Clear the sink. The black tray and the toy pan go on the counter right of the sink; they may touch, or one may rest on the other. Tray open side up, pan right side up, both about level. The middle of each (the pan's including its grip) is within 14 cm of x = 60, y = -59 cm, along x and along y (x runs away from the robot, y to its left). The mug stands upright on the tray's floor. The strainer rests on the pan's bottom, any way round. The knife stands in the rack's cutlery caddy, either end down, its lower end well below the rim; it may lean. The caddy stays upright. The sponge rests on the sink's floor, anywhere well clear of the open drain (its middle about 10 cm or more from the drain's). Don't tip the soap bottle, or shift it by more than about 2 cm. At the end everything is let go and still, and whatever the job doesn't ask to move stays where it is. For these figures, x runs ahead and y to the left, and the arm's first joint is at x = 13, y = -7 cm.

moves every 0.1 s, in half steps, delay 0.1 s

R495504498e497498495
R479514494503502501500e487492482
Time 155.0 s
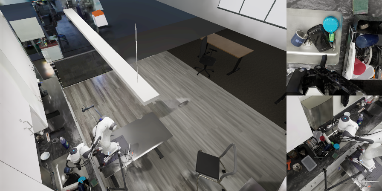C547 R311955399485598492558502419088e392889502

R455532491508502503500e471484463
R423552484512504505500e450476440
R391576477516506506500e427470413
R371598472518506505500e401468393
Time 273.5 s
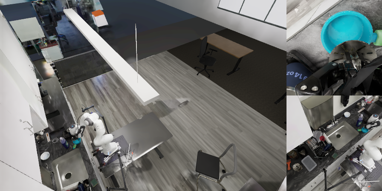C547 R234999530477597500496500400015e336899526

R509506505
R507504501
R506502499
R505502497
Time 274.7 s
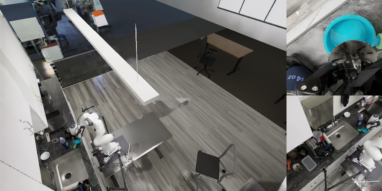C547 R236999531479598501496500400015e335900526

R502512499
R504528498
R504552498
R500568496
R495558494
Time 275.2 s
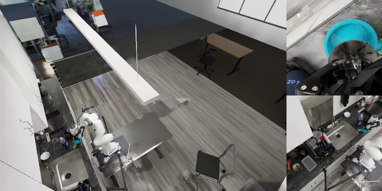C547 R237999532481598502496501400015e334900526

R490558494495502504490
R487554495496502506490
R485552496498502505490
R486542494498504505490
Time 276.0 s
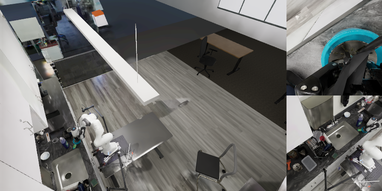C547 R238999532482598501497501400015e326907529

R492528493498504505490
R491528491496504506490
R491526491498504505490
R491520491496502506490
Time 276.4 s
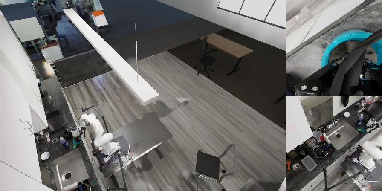C547 R238999532482598502497501400015e324909530

R491514491498502505490
R491510491498502505490
R494508492498502505490
R493508490498504505490
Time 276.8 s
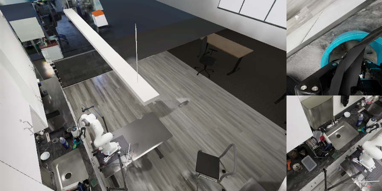C547 R237999532482598502497501400015e323910530

R496508491498504505490
R497506495497502504518
R496504497498502501518
R497500499498500501518
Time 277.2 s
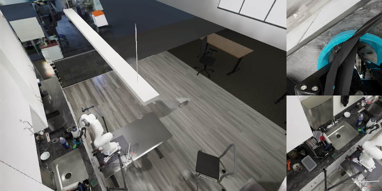C547 R237999531480598501496500400019e323911531

R498498501500500500510
hold
hold
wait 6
R503498501
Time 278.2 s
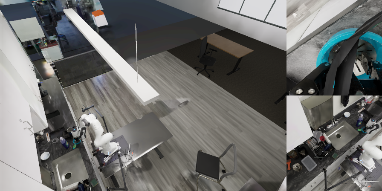C547 R236999531479598501496500400033e323911531

R503500501
R504500500
R504500500
R504500500
R504480500
R503458501
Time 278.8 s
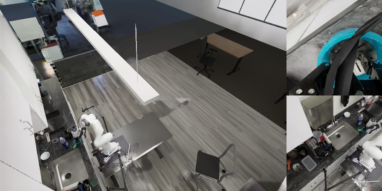C547 R236999531479598501496500400033e323911531

R505424497
R510396497
R523400475504494498540
R539418452505490496540
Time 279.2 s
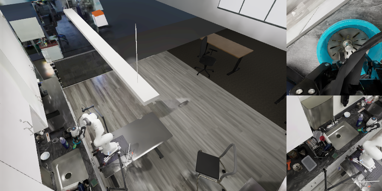C547 R234999530478598499495498400034e328908531

R551452431505486496540
R555478417504484494540
R554492416504484494532
R548496416503484496522
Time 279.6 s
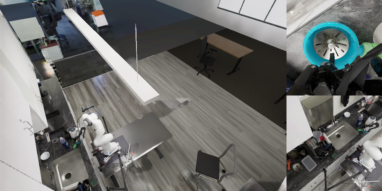C547 R239999519480598499502499400070e332901526

R541496415504486498513
R537494415503486501500
R534492414504486503500
R532490415504486503500
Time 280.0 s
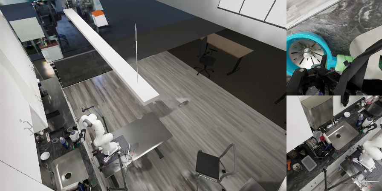C547 R245999506484599497511499401088e332899521

R533490417505488502500
R533490417505488502500
R533490417504488503500
R533490417504488505500
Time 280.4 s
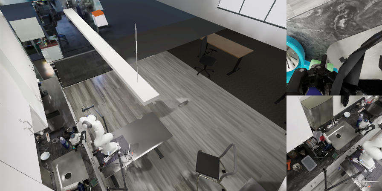C547 R251999492486599496519499402088e330897516

R534490419504488505500
R536492418504488505500
R537492422504488503500
R537490422502490504500
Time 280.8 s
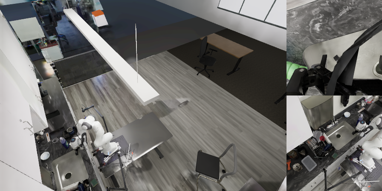C547 R257999479487599496527499404088e329895510

R540490423502490504500
R543490423503490505500
R545490423503490505500
R545490424503490505500
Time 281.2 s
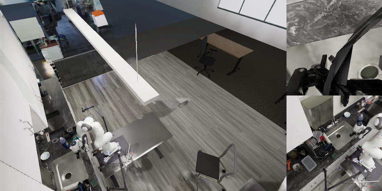C547 R264999467489599495534499406088e328894505

R546488426502490504500
R549488427502490504500
R550488429502490504500
R552488428500490504500
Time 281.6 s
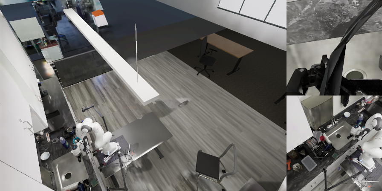C547 R272999455491599495540499408088e328893500

R554488429501490506500
R555488431501490506500
R558488432500492504500
R558488432500492504500
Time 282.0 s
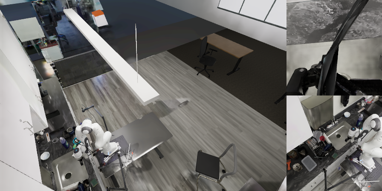C547 R282999444492600495546500411088e328893494

R559488433500492504500
R561488434500492504500
R562488436500492504500
R562488436500492504500
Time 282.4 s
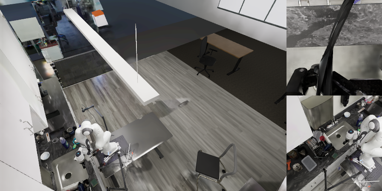C547 R292999434493600495551499414088e328892489

R562490436500492504500
R562490436500492504500
R562492436500492504500
R561492439500492504500
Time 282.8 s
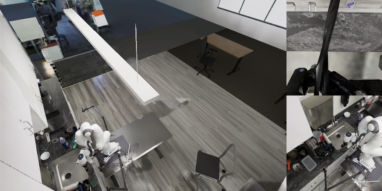C547 R303999424494600494555498417088e329891484

R561494437501492506500
R560494435501494506500
R558494432501494506500
R555492426499494507500
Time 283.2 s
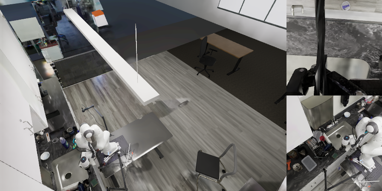C547 R314999416494600494560499420088e330891478

R553490421496496506500
R553492416495496507500
R554492414493496508500
R552494415493498508500
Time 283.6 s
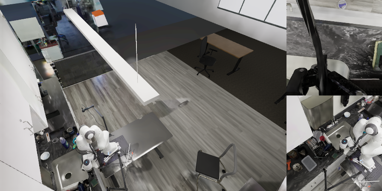C547 R323999406491599493563501422088e332891473

R536496433494500505500
R532496438494500505500
R528496444493500504500
R527498447495500503500
